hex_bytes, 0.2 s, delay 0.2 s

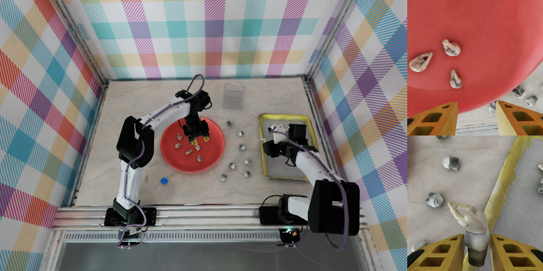R 262 867 452, -33 77 54, 92 14 36, 21. L -30 846 468, 22 96 -17, 96 -18 22, 33. Camera 946, -2 86 50, 100 2 0

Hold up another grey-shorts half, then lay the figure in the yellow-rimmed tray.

84CAEE7E6654749930FFF81A7E88AD8168D85F9A62
